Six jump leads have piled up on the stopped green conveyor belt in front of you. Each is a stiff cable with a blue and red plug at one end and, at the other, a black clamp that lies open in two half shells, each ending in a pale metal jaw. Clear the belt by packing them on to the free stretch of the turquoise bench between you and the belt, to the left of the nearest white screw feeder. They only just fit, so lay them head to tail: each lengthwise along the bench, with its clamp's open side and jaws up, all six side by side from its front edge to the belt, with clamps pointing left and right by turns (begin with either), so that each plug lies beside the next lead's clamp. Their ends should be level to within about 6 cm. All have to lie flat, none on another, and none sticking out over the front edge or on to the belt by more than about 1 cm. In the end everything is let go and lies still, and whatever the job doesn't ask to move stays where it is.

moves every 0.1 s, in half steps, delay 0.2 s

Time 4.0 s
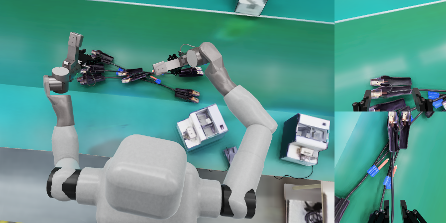C572 R504782390459587525471461587019e580726308 L419780405527560575594501466071e409767279

R499520508
R498542516
R494558517
R492562517
R493550513
R493538509
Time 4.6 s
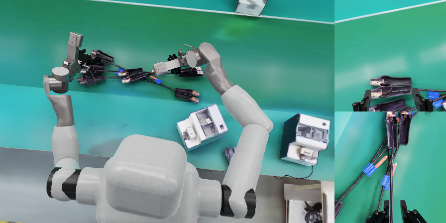C572 R504789394459587526471460587019e577728308 L419780405527560575594501466071e409767279

R494524505
R494518503
R496512500500498498482
R496506498500498498482
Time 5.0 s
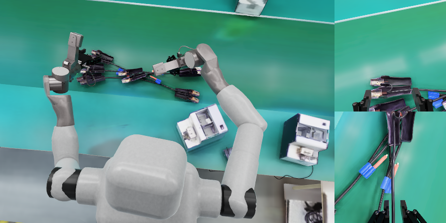C572 R504795396459587526471461587019e573729309 L419780405527560575594501466071e409767279

R496502496500498500491
R498502498500500500495
R498502498500500500495
R498502498500500500495
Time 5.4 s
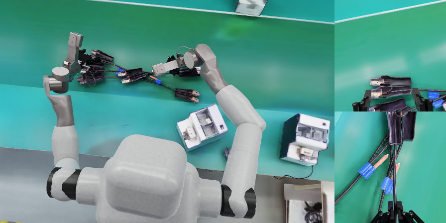C572 R503796396459588526471461587006e572729310 L419780405527560575594501466071e409767279

R498492498
R498482498
R500458500
R500436504
R501416506
R500406504
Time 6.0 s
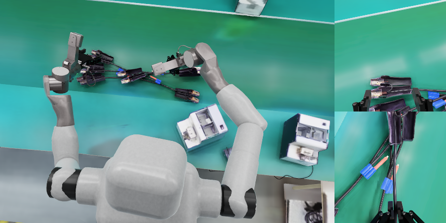C572 R503792395459588525470462587006e573728310 L419780405527560575594501466071e409767279

R501436506e513466507
R501472506e507478505
R504498504
hold
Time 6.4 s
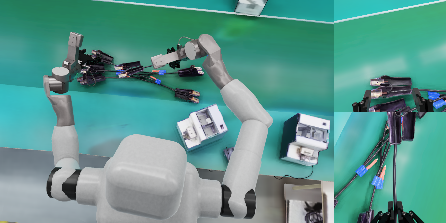C572 R503778395459587525470461587006e575722311 L419780405527560575594501466071e409767279

hold
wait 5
R488504479498502500495
R474508460494502501495
R464512445492502501495
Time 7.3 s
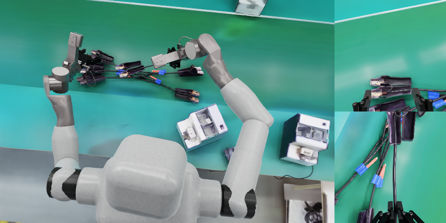C572 R503778395459588526471461587006e576722311 L419780405527560575594501466071e409767279

R468514443492504501495
R466514439492502503495
R466514441492502503495e511502493
R466514441492502503495e510500495
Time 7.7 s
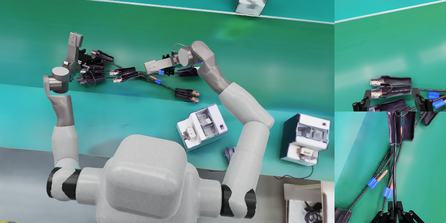C572 R496780386459588523474465590006e577724310 L419780405527560575594501466071e409767279

R470510445494502501495
R468510445492504501495
R466514441492504501495
R462512440492502503495
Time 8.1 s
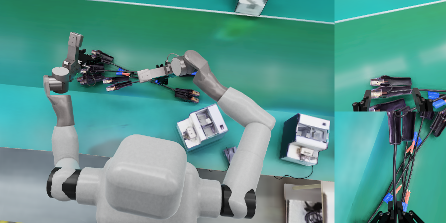C572 R490782375459589520478469592006e578725309 L419780405527560575594501466071e409767279

R459512438492500503495
R462512440492502503495
R462512440492502503495
R462512440492502503495
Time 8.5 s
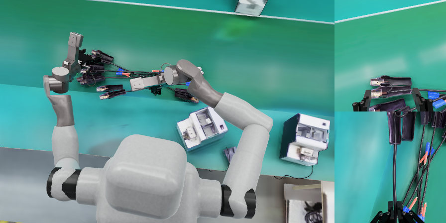C572 R483784364458589516481474595006e577728308 L419780405527560575594501466071e409767279

R462510440492502503495
R462510440490502503495
R462512440490502503495
R462512440492504503495
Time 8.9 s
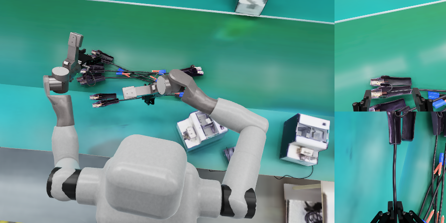C572 R476786353457590513484479596006e575732307 L419780405527560575594501466071e409767279

R461510438492502505495
R459510438492502505495
R462510440492504505495
R460508440492502505495
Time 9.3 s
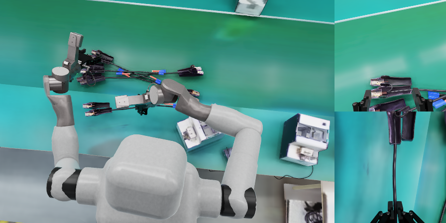C572 R469788342456589510487483598006e572737305 L419780405527560575594501466071e409767279

R461510438490502505495
R462510440492502503495
R462512440492502503495
R462514440492502505495
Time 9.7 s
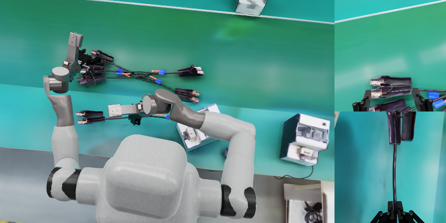C572 R462790332455589507491488599006e568742303 L419780405527560575594501466071e409767279

R464518439492504505495
R464524441490504505495
R464526441490502505495
R471532451492502503495
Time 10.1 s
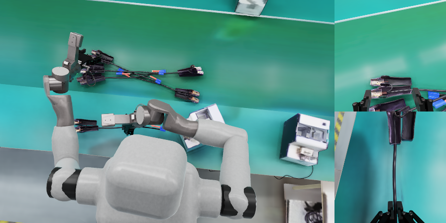C572 R455793321453588504494492600006e563749299 L419780405527560575594501466071e409767279

R478534462494502503495
R483532470494502503495
R490518481
R495516488
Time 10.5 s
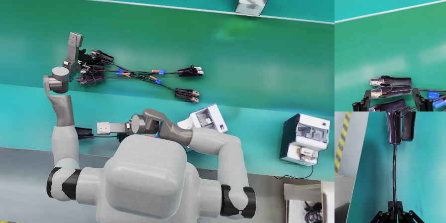C572 R450799313451587501496497600006e559755294 L419780405527560575594501466071e409767279

R498520496
R497522494
R500518496498502500495
R500516496
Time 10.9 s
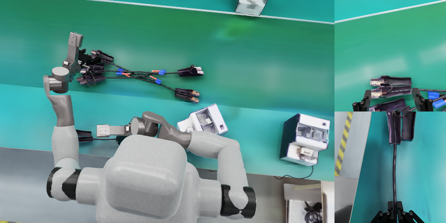C572 R449802311450587500496498600006e558757291 L419780405527560575594501466071e409767279

R498510496
R500510498
R500512498
R500514498
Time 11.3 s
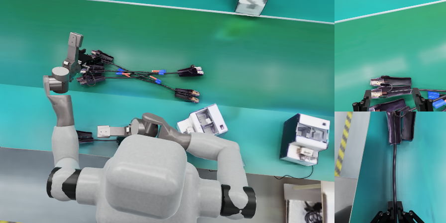C572 R449805311450587500497498600006e558758290 L419780405527560575594501466071e409767279

R502512498500500500514e504498504
R502506498500500500513e505496506
R502502502500500500510
hold
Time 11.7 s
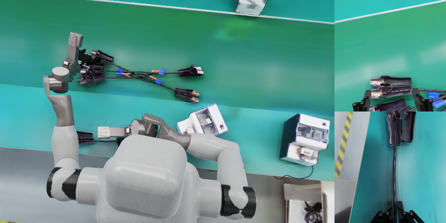C572 R449806310450587500498498600012e558758290 L419780405527560575594501466071e409767279

hold
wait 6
R504470500 L504502498494508503491
R508442501 L508504495488518505491
R506428503 L506504497488518505494
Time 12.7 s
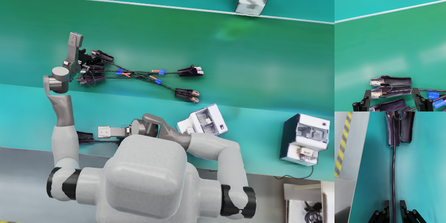C572 R449806311450587500498499600017e559757291 L419781405528560575593501464069e408766279

R517432508 L504504498491518507490
R529434511 L508506495489520507490
R542434522506500495500 L506504495487522507493
R534454517506498495500e533424549 L502502498492514505500
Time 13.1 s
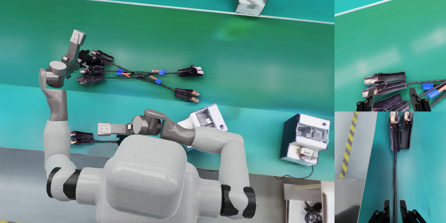C572 R451794310448586498497501600017e562751297 L421782404535567565588501452057e401761283

R534456523508500497500 L502502500493512507491
R541454512 L510506495489518507491
R546444517 L506504495489522509494
R548444521 L504506496489524511490
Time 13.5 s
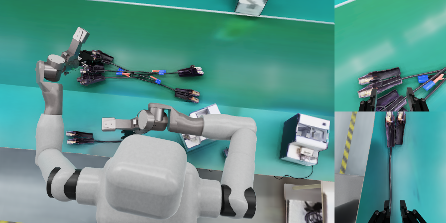C572 R458784312450586499497500600017e570737306 L423783403540573556581500442048e395756287

R552446519 L506506495489524513490
R544456516 L504504498491520511493
R544458516e548434501 L506504497489522513489e475448535
R552456515e554420497 L508508495487528515491e476438543
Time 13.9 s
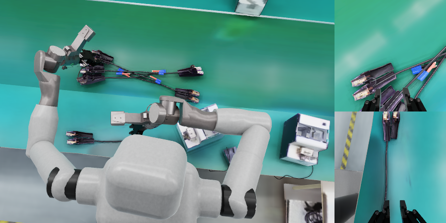C572 R468774315450587499498499600017e579727308 L425784401543579543571500429037e390748294

R540470520 L500504498491518513494
R538474514 L502504498491518513490
R545472507 L509506493489528515491
R556468518500500500500e552430475 L511504493490532519494e500446544
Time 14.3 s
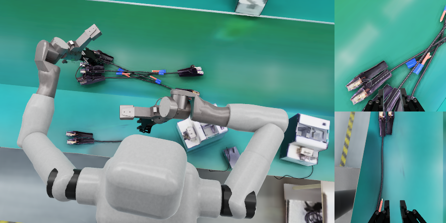C572 R476767318450587500498499600017e588715306 L427785400542586530558500419026e387739300

R556470520e549426471 L514504495490532519500e504444544
R563472522 L505506493492532523500
R560474520 L508506495494532521500
R560478520 L512506495494534521500
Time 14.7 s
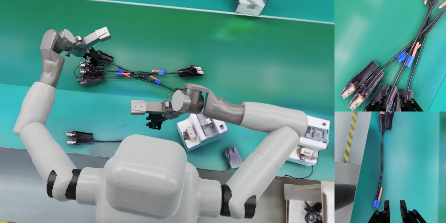C572 R486761320449586498497500600017e597705301 L429787398536592515539500408019e388730308

R562480518 L508506495494532525500
R562484518 L508506495496532524500
R562488518 L509506493496532524500
R562490520 L507506493498532524500
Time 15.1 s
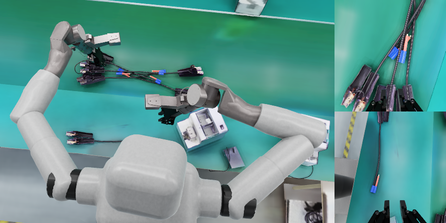C572 R498756324450586499497500600017e605699293 L432788397524597504516500401019e391719315

R565492522 L510504495500534524500
R565496522 L506502497499520514500
R564498520 L502500500500506504500
R564500520
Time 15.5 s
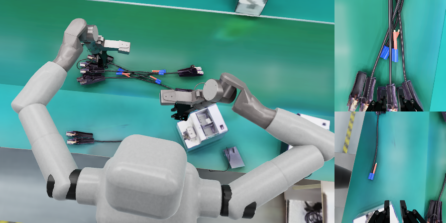C572 R510754327450586499496499600017e611697284 L434790395509600499494500400019e395712320

R564502520 Le500472504
R537502512 Le503468506
R533504511 L490496503
R535506508
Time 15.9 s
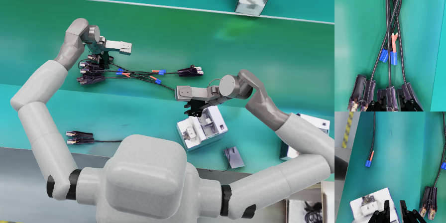C572 R521754331450586499497499600017e615697277 L434790395509600499494500400019e396709321

R541506512 L506502497
R523502508 Le505472506
R519502506 Le505468506
R519504504 L492496503
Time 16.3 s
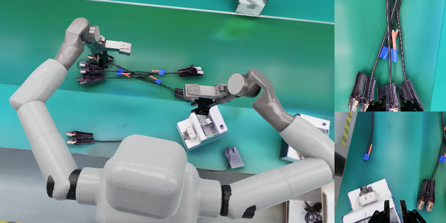C572 R528755332450586499497499600017e616697273 L434790395509600499493500400019e396707321

R521506506
R517504504
R514504503
R514504503 Le507474505
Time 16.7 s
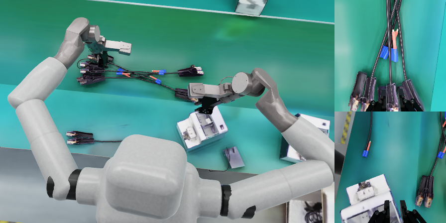C572 R531756333450586499497499600017e617697272 L434790395508600499493500400019e397704322

R514504503e500488498 Le509472505
R512504503e500488498 L492500503
R508500503
R504500502
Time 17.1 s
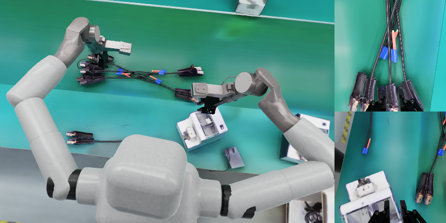C572 R534757334450586499497499600017e617696271 L434790395508600500493500400019e397701322

hold
hold
hold
hold
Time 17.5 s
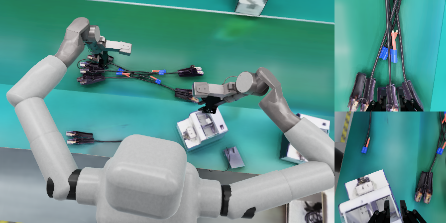C572 R534756334450586499497499600017e617696270 L434790395509600499493500400019e397701322

hold
hold
L498522500
L496544502
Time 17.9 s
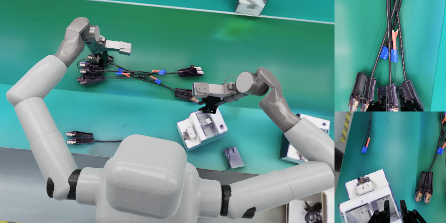C572 R535757334450586499497499600017e617696270 L434790395509600499493500400019e398701322

L496562498
L498566496
L499554494
L499542494
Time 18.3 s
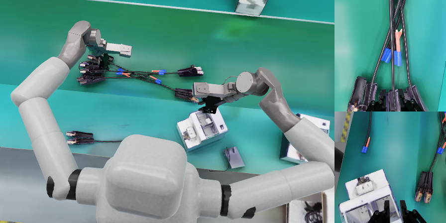C572 R535757334450587499497499600017e617696270 L434798396509600500493501400019e399704323

L500526496
L500520496
L500512498500502498481e506494503
L500506498498502498481e506492503
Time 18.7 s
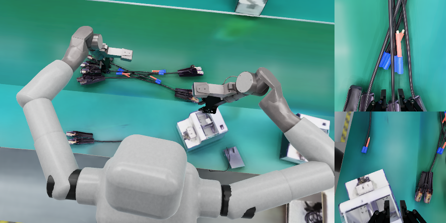C572 R535757334450587499497499600017e617696270 L434805396509600500493500400019e401708324

L492500501500500502490
hold
hold
hold
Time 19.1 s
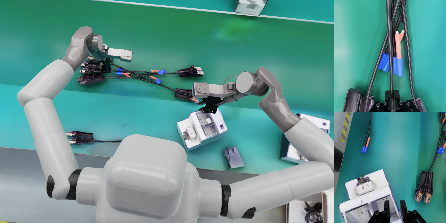C572 R535757334450587499497499600017e617696270 L434806396510600499493500400005e402707324

L500490498
L500482498
L500458500
L500440500
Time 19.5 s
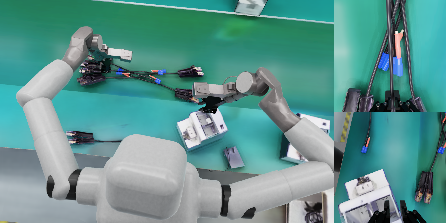C572 R535757334450587499497499600017e617696270 L434805396509600500493500400005e401706324

L500422504
L500412504
L500442504
L502478504
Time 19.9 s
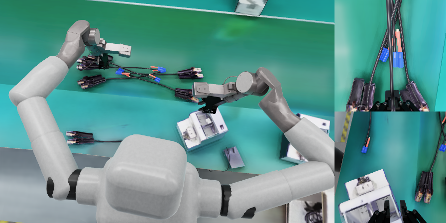C572 R535757334450587499497499600017e617696270 L433793395509600499493499400005e399701323

Le504492502
Le504492502
hold
hold
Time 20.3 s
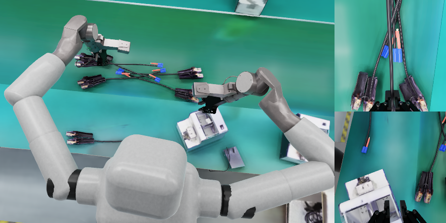C572 R535757334450587499497499600017e617696270 L433788396510600499493500400005e398697322

hold
hold
hold
hold
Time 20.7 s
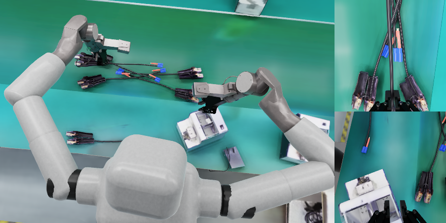C572 R535757334450587499497499600017e617696270 L434788396509600500493500400005e398697322

hold
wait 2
L503500488500516502496
L508500475500532502496
L509500467498538500496
